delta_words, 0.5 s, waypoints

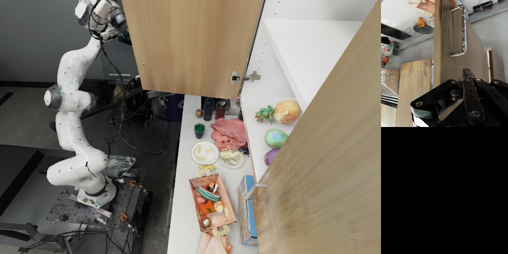R -208 373 772, 65 49 -58, 66 1 75, 0. Camera 1057, 0 76 65, 100 0 0

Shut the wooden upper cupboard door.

R right 7 down 2 near 108 tipaway 1 ccw 5 open 1
